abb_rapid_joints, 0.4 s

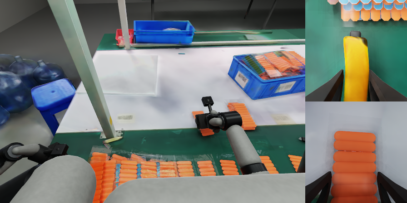R joints 13 15 -3 -117 8 61 -2, 528 -200 22, 61 7 -79, 11 -99 0, 63. L joints 31 76 20 -93 9 -32 -76, 322 405 26, -3 -54 -84, -100 6 0, 33. Torso joints 640. Base. Camera 64 60 636, 71 -1 -71, -3 -100 -1
T_ROB_R: MoveAbsJ [13.1,15.4,-2.9,-116.5,8.5,60.5,-1.6], vmax, fine, tool0;
T_ROB_R: g_MoveTo 63.2;
T_ROB_L: MoveAbsJ [31.2,76.1,19.8,-92.9,9.2,-32.4,-75.9], vmax, fine, tool0;
T_ROB_L: g_MoveTo 33.5;
Set_torso [640.0];
Set_base [0.0,0.0,0.0];

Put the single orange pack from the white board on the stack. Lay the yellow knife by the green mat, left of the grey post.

T_ROB_R: MoveAbsJ [12.3,15.5,-1.9,-122.2,9.9,66.4,-1.2], vmax, fine, tool0;
T_ROB_R: g_MoveTo 50.4;
T_ROB_L: MoveAbsJ [40.8,80.8,31.8,-97.5,15.1,-29.7,-78.7], vmax, fine, tool0;
T_ROB_L: g_MoveTo 15.4;
